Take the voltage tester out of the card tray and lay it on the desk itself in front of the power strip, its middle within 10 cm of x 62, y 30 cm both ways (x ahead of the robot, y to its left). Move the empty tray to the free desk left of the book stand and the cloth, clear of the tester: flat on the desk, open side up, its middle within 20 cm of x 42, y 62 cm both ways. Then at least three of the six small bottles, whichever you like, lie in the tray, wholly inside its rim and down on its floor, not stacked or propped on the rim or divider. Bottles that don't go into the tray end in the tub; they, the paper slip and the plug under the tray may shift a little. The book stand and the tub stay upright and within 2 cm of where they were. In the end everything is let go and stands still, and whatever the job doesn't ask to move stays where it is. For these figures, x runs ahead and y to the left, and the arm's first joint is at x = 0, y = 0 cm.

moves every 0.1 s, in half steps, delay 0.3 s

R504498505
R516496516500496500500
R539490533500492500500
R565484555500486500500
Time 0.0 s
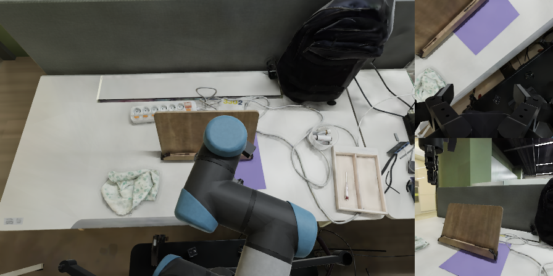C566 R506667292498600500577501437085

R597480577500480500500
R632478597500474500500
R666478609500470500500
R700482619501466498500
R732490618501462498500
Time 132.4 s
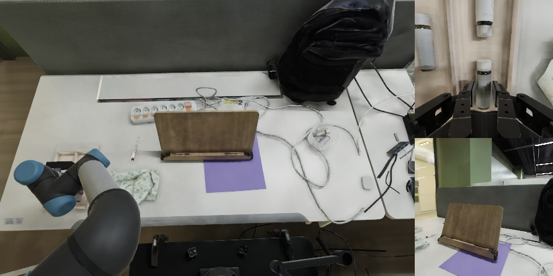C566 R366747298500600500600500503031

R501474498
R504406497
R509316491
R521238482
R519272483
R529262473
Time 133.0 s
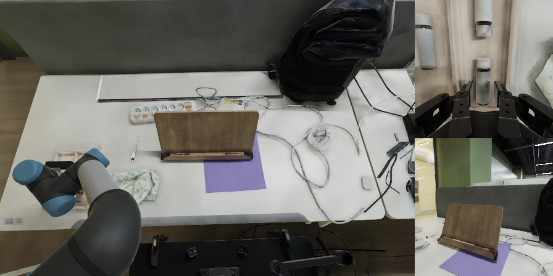C566 R366744298500600499600500503030

R531302474
R523356479
R517404486
R509446491
R504470497
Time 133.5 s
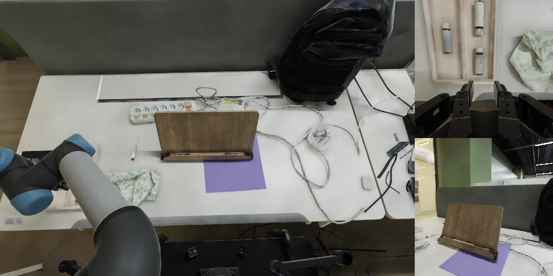C566 R370708294501600499600499503030

R500484500
R499492502
hold
hold
hold
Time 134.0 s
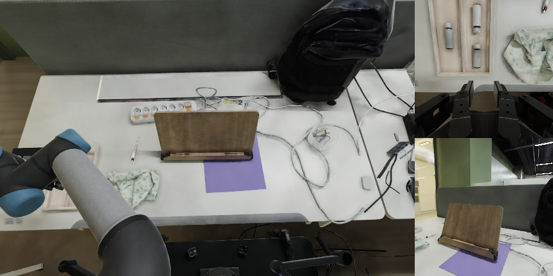C566 R371701293500600499600500503030

hold
hold
hold
R500504500
R500504500
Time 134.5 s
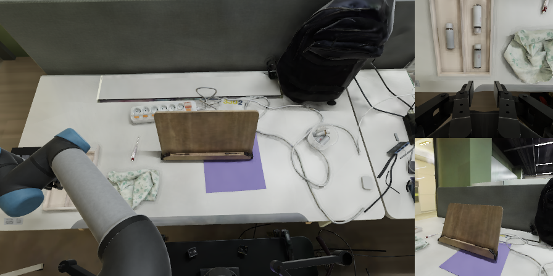C566 R371701293500600500600500503030

R501504498
R501504498
R501504498
hold
hold
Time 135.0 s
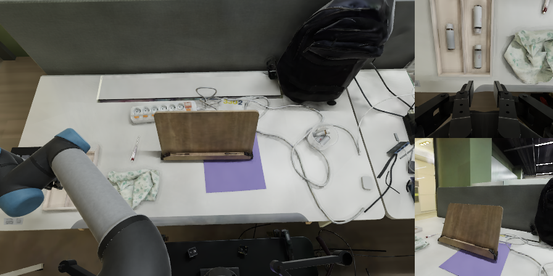C566 R371701293500600500600500503030

hold
hold
hold
hold
hold
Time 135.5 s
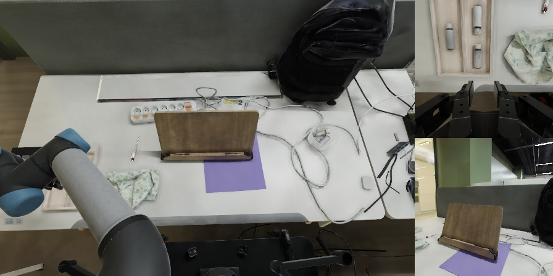C566 R371701293500600500600500503030

done
